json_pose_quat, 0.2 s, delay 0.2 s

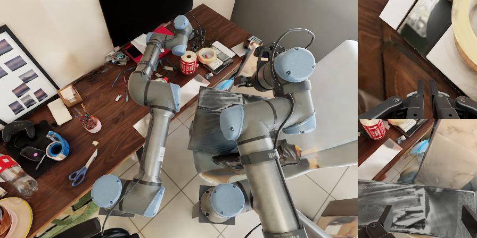R 381 -284 415, 47 -1 -88, 0 -100 1, 87. L 962 -102 36, 36 -36 -86, -92 3 -39, 9. Camera -95 -39 1032, 46 2 -89, 7 -100 2
{"right": {"position": [0.381, -0.284, 0.415], "rotation": [0.007, 0.970, 0.000, 0.242], "gripper": 0.087}, "left": {"position": [0.962, -0.102, 0.036], "rotation": [0.014, -0.646, 0.716, -0.263], "gripper": 0.009}}

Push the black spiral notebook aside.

{"left": {"position": [0.950, -0.114, 0.023], "rotation": [0.011, -0.648, 0.716, -0.259], "gripper": 0.010}}
